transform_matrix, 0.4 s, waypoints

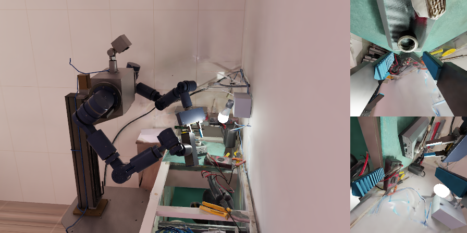R 490 -227 122, 28 87 -39, -20 46 87, 92. L 481 -47 114, 33 -39 -86, 81 58 5, 53. Camera 526 -1714 845, -10 93 -34, 99 10 0
right matrix: -0.938 -0.198 0.283 0.490 0.168 0.455 0.874 -0.227 -0.302 0.868 -0.394 0.122; gripper: 0.092
left matrix: -0.479 0.814 0.328 0.481 0.715 0.579 -0.392 -0.047 -0.509 0.047 -0.860 0.114; gripper: 0.053

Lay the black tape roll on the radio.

right matrix: -0.938 -0.198 0.283 0.490 0.168 0.456 0.874 -0.227 -0.302 0.868 -0.394 0.122
left matrix: -0.633 0.727 0.265 0.508 0.721 0.679 -0.142 0.080 -0.283 0.101 -0.954 0.122
